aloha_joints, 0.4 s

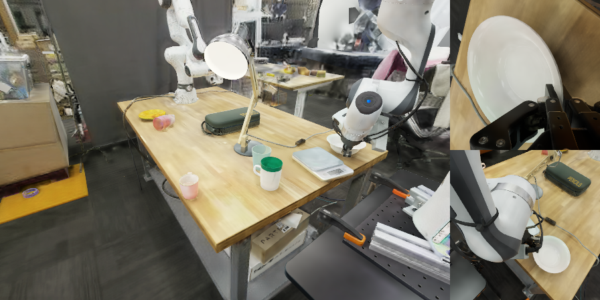R joints -33 37 -3 -131 -149 154 82, 397 -325 38, 31 -54 -79, -39 68 -62, 7. Camera 11 560 508, 72 -50 -49, -58 -82 -2
[-0.583, 0.653, -0.044, -2.278, -2.605, 2.680, 1.425, 0.08]

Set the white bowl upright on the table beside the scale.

[-0.577, 0.655, -0.048, -2.279, -2.604, 2.686, 1.421, 0.41]
